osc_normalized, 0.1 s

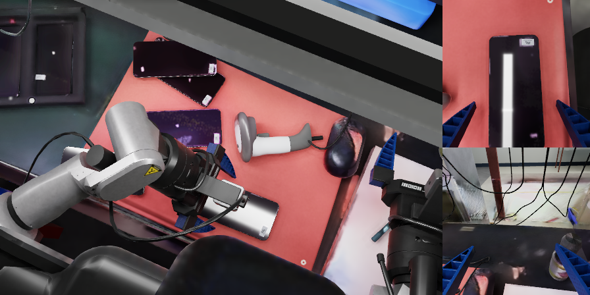R 433 -223 243, 95 14 -30, 14 -99 -2, 102. L 239 68 93, 1 -50 -87, -100 -2 0, 102. Camera 109 8 1142, 21 9 -97, 39 -92 0

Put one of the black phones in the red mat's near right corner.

[0.000, 0.000, 0.000, 0.000, 0.000, 0.000, -1.00, 0.003, -0.013, -0.034, 0.000, 0.000, 0.000, -1.00]
